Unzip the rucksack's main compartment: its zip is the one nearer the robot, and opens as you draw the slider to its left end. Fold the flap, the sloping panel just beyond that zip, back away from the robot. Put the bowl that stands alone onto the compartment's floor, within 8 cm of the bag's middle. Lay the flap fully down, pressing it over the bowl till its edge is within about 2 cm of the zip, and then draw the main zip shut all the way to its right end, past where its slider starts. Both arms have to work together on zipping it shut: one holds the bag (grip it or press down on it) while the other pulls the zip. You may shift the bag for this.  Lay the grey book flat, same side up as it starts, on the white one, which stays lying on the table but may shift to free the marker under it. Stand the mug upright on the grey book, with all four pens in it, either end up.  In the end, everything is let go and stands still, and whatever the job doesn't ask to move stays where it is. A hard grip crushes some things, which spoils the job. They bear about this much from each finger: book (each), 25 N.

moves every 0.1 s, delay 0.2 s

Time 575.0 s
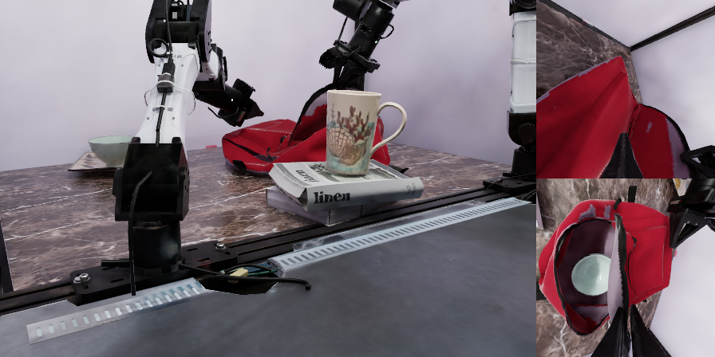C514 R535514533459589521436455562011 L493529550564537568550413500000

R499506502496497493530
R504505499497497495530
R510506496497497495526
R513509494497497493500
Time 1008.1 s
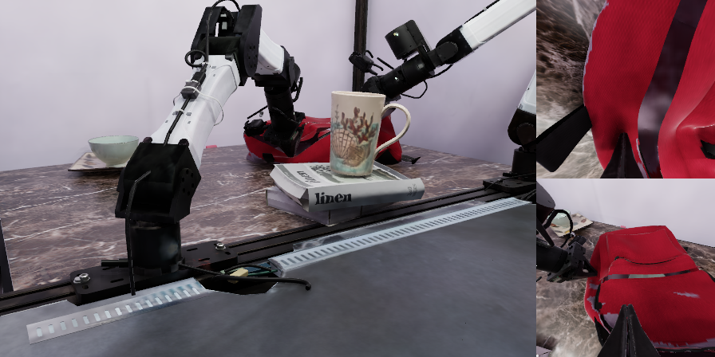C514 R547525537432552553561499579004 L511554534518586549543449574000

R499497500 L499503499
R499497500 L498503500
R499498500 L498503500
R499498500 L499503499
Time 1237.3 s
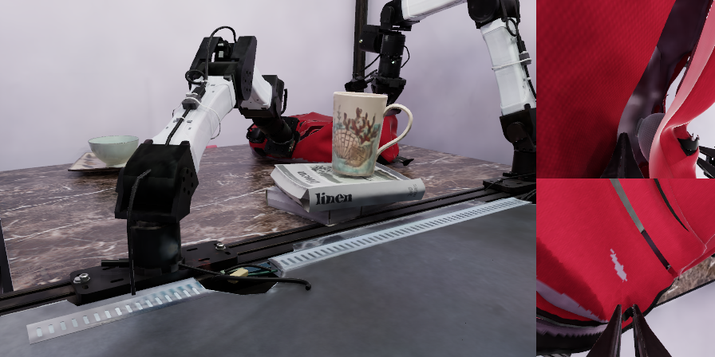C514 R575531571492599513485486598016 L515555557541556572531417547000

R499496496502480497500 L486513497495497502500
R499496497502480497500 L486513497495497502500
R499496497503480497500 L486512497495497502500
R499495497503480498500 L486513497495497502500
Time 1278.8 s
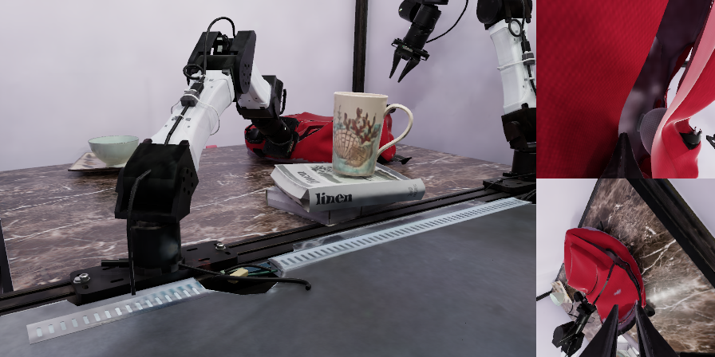C514 R584510588463591517590540482024 L514555555540557572531418548000

L497483499
L497483499
L497483499
L498483499
L498483501
L499484503
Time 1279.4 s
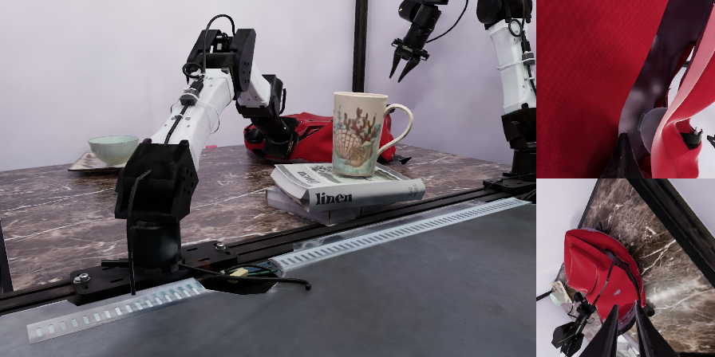C514 R584510588463591517590540482024 L513555553540559571531419550000

L500484505504500499500
L500484505504500499500
L500484505504500499500
L501484506504500499500
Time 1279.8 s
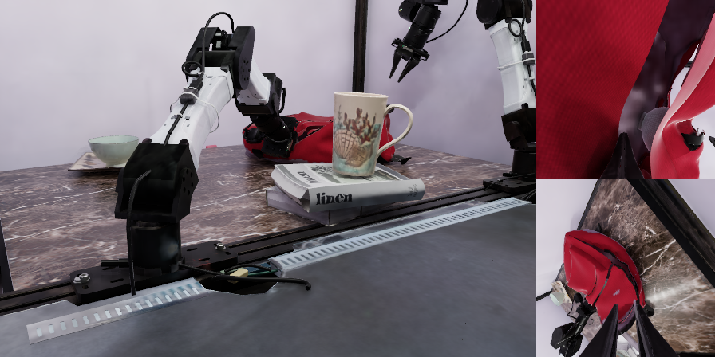C514 R584510588463591517590540482024 L513555553539560570532420551000

L501485506505500499500
L501485506505500499500
L501485506505500499500
L501485506505500499500
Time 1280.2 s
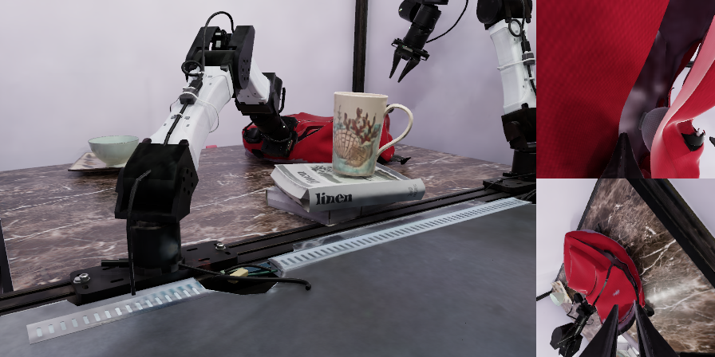C514 R584510588463591517590540482024 L513555552539560569532420551000

L501486506504500499500
L501487506504500499500
L501487506504500499500
L501487505504500499500
L502487505504500499500
L501488505504500499500
L502488505504500499500
L502488505504500499500
L503489505504501499500
L504489504504501499500
L504489504504501499500
L506490503503501499500
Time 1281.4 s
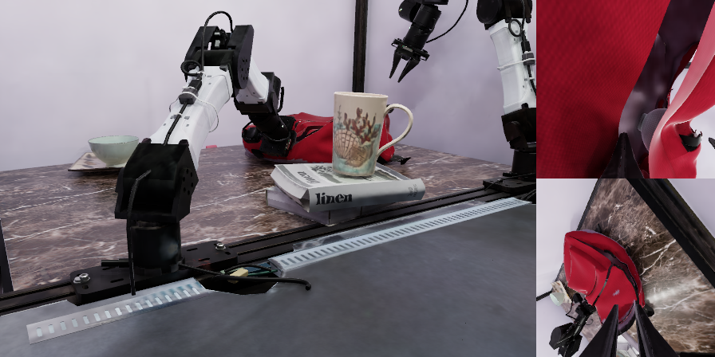C514 R584510588463591517590540482024 L512555553539560570531420551000

L506490503503501499500
L506491503503501499500
L505494501
L504496500
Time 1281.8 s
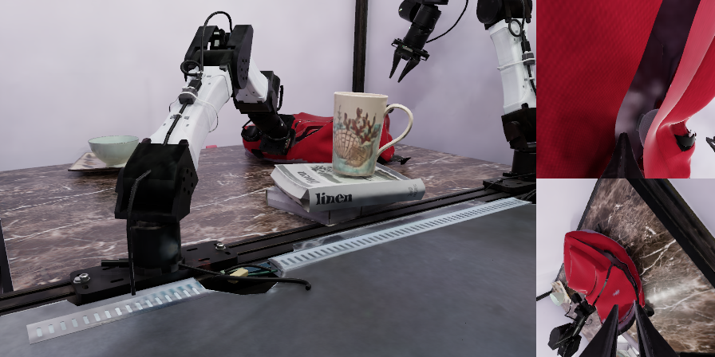C514 R584510588463591517590540482024 L512553554539559571531419550000

L503498499
L502499499
hold
L501503498
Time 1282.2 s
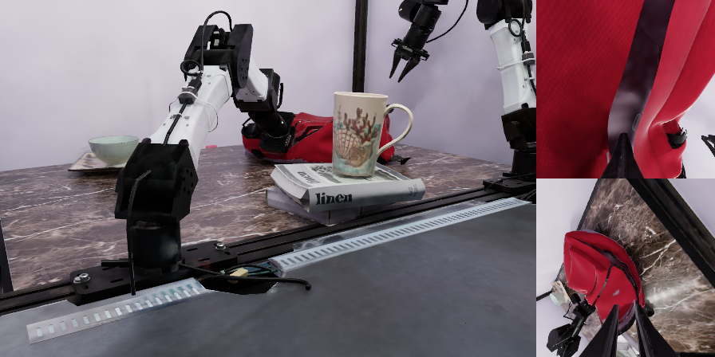C514 R584510588463591517590540482024 L512552554539557572531418549000

L501504498
L501504498
L500504498
L499501496
L498500494
L496497491
L495495491
L494494492
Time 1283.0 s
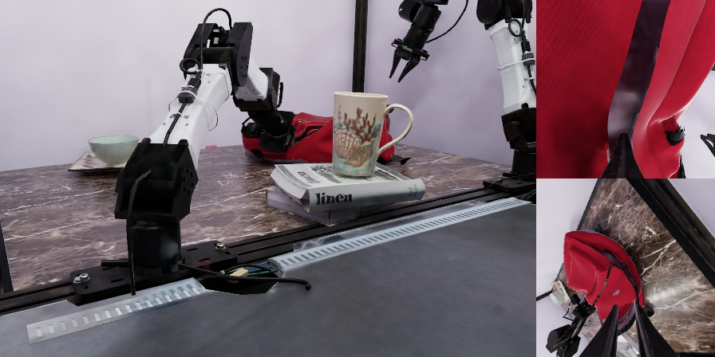C514 R584510588463591517590540482024 L512551553539558572531418549000

L494495492
L495497492
L495498491
L496500494
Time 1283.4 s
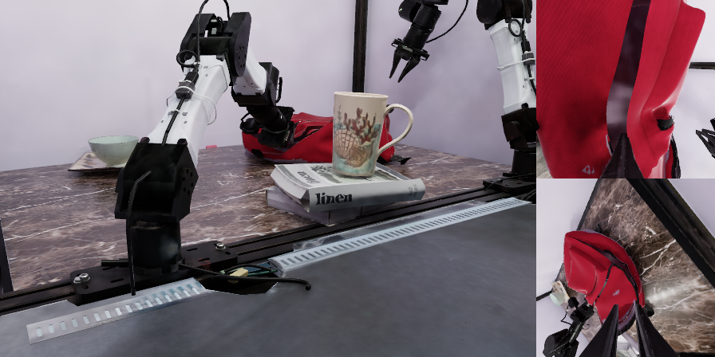C514 R584510588463591517590540482024 L511548550539557572531418549000

L496502497
L497504499
L497507498
L497507498
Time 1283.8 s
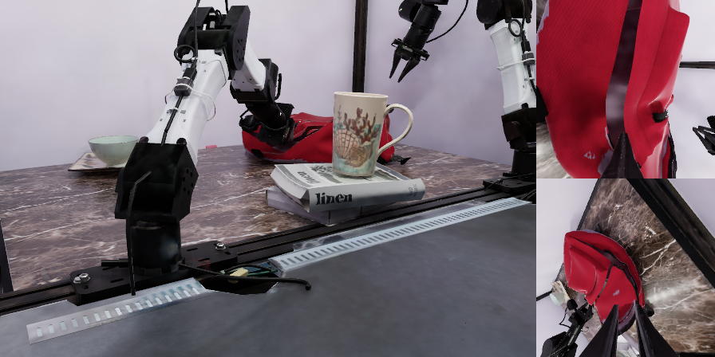C514 R584510588463591517590540482024 L511546549539557572530418548000

L496507498
L497506499
L497504499
L498503500
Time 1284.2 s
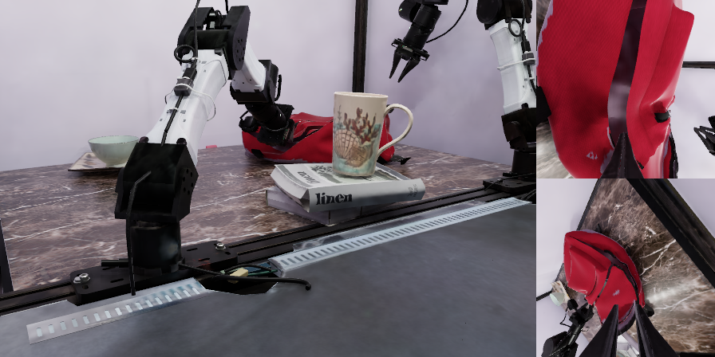C514 R584510588463591517590540482024 L511547549539557572531418549000

L499503500
hold
hold
hold
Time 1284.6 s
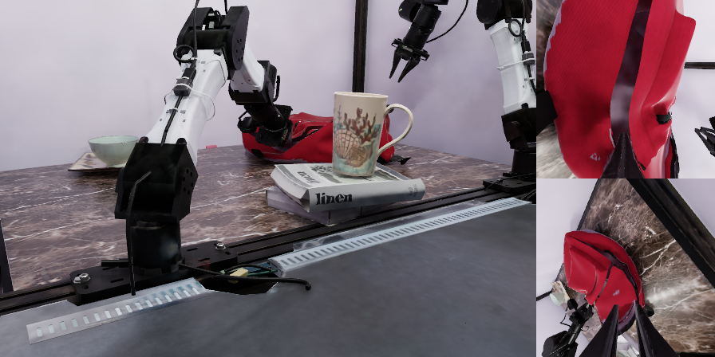C514 R584510588463591517590540482024 L510547549539557572531418549000

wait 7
L496495492
L492488485
L488477478
L487459479
L488438484504500499500
L490431485503500500500
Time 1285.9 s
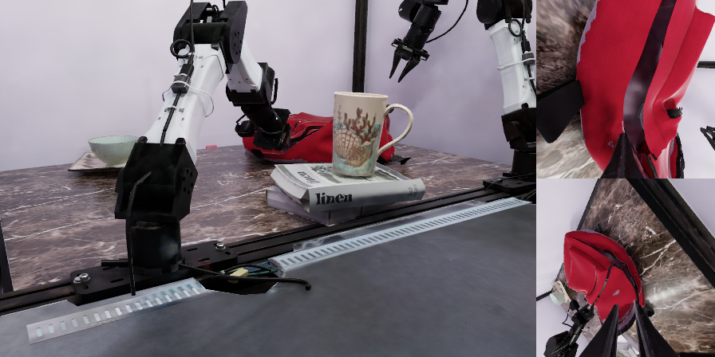C514 R584510588463591517590540482024 L507547543539560570531420551000

L491434482
L491440480
L491441480497500501500
L490439480
